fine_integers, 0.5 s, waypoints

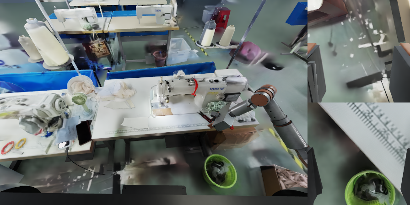R 522 -335 83, 17 25 -95, 80 -59 -1, 44. L 270 816 89, 3 17 -98, 99 -17 0, 34. Base. Head 0 50. Camera 156 4 716, 63 1 -78, 1 -100 0
52164,-33466,8254,-26513,-13356,-4038,4413,27008,81640,8937,-23110,-19507,-2042,3359,0,0,0,-5,8725

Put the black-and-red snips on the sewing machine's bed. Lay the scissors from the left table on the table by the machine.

52185,-33453,8265,-26494,-13322,-4062,4222,26989,81622,8936,-23127,-19490,-2042,3150,2287,-834,-164,0,8717
